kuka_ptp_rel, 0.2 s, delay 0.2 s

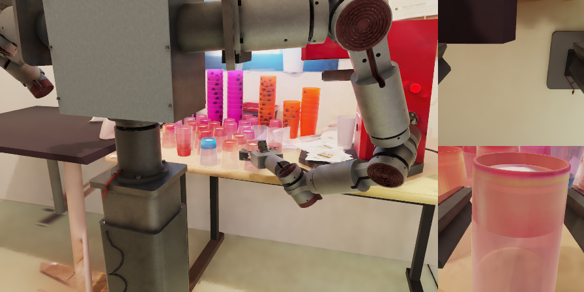R joints 108 -69 -145 -72 92 -30 -55, 447 -143 70, 86 50 -14, 51 -86 4, 60. L joints 36 47 -64 -114 -80 130 -69, 308 471 184, -3 1 -100, 0 -100 -1, 82. Camera -682 -428 456, 89 33 -30, 34 -94 -1

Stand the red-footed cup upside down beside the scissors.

R: PTP_REL {A1 -0.09, A2 -0.24, A3 0.30, A4 -0.06, A5 0.29, A6 -0.11, A7 -1.16}
R: GRIP(74.4)
